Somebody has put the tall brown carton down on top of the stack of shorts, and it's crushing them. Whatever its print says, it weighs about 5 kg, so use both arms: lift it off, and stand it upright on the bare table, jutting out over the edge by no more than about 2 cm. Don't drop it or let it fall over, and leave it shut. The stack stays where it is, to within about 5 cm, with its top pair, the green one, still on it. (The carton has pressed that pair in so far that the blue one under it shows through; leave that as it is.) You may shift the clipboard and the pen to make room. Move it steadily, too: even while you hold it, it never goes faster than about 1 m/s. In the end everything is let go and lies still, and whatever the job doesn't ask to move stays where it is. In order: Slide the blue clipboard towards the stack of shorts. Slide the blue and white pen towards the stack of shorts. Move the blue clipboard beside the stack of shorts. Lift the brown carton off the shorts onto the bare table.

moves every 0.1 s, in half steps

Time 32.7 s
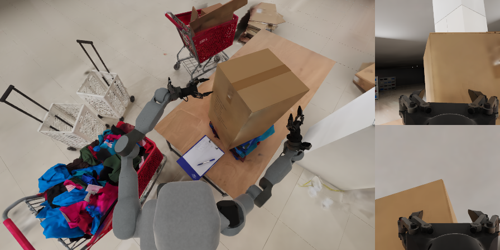C563 R642670363468421553578511562090e601752263 L534671404597482519521509403088e418699316

hold
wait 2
R490500505 L512502499
R479500510 L524504498
R461500517498500498500 L541506493
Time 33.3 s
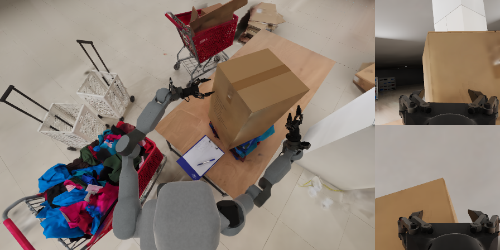C563 R640670364468421553578510562090e600752263 L536671403597482518520509403088e419699317

R450502520 L549508492498502500500
R453502516 L545508489
R461504513 L535504491
R467506511 L529502484500502502500
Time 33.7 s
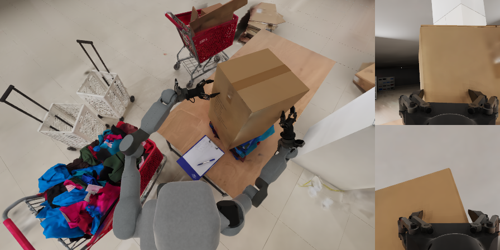C563 R632670367468422554578510562090e597756263 L544672402597481518520508402089e423699317

R467508511498498498500 L534502471502506502500
R477508508e500502494 L532504470502506502500
R473510510498496496500 L537504463502508502500
R469514512496494494500 L541504457502510502500e510488503
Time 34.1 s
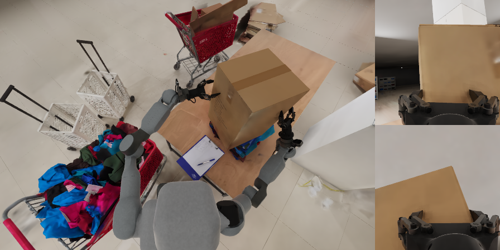C563 R630670368468422553578510561090e596757262 L545672402596481519521508403090e424700317

R467514511496494494500 L544504453502512502500e510486503
R467514511496494494500 L544504453502512504500
R465512511496494494500 L546502449502514502500
R463512511496494494500 L546500447502514502500
